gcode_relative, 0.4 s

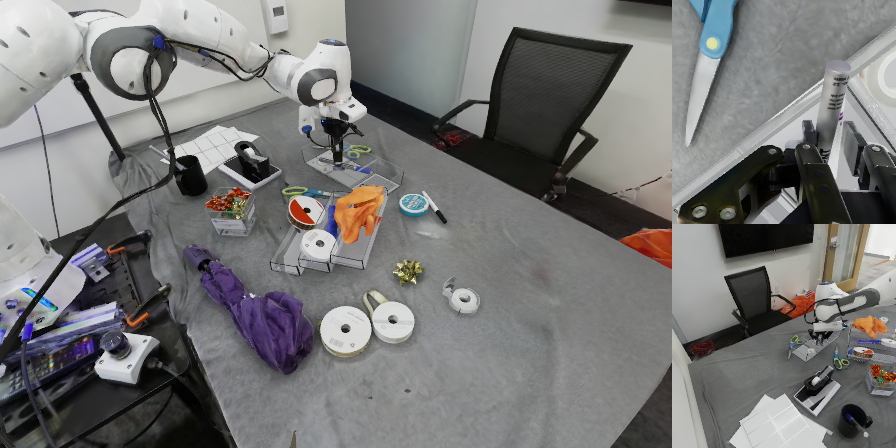R 766 46 46, -1 2 -100, 55 84 1, 25. Camera 269 -714 629, 39 62 -68, 82 -57 -6

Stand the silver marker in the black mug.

G91 G1 X-0.8 Y0.3 Z0.2 A0.2 B0.1 C-0.1 S24.6
